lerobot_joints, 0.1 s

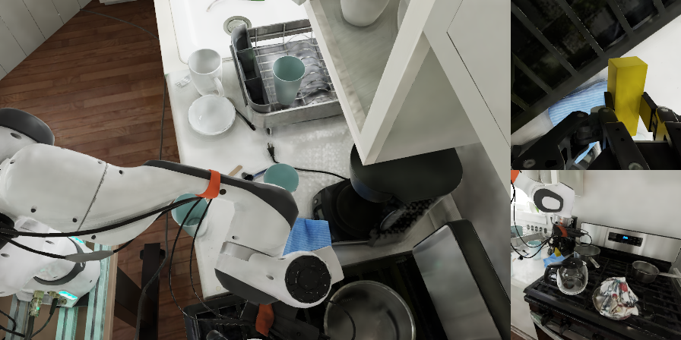R joints -13 6 -3 -114 13 114 -85, 542 -108 154, -4 23 -97, -89 43 14, 31. Camera 473 -337 1136, 3 45 -89, 100 -6 0
{"j1.pos": -12.9, "j2.pos": 6.0, "j3.pos": -3.5, "j4.pos": -113.8, "j5.pos": 13.3, "j6.pos": 114.0, "j7.pos": -85.0, "grip.pos": 34}

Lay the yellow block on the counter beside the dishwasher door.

{"j1.pos": -12.1, "j2.pos": 0.9, "j3.pos": -2.9, "j4.pos": -120.0, "j5.pos": 11.9, "j6.pos": 116.3, "j7.pos": -82.9, "grip.pos": 0}
